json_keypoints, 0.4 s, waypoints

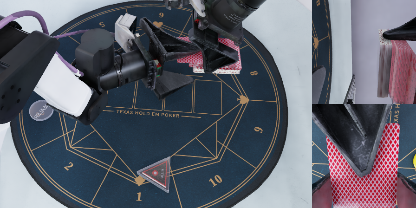R 389 -59 142, -2 56 -83, 100 1 -2, 63. L 392 -28 107, 49 -87 -8, 2 -9 100, 86. Camera -127 16 731, 56 2 -83, 4 -100 0
{"right": {"points": [391.8, -125.7, 241.6, 347.8, -59.5, 142.6, 430.6, -58.5, 141.1]}, "left": {"points": [333.5, 76.6, 117.0, 392.8, -32.3, 159.7, 390.9, -23.2, 54.3]}}

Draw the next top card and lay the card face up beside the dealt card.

{"right": {"points": [391.3, -124.4, 241.6, 350.4, -57.9, 142.9, 426.6, -57.0, 141.3]}, "left": {"points": [334.9, 76.6, 124.3, 392.7, -31.4, 171.2, 394.2, -24.6, 65.6]}}
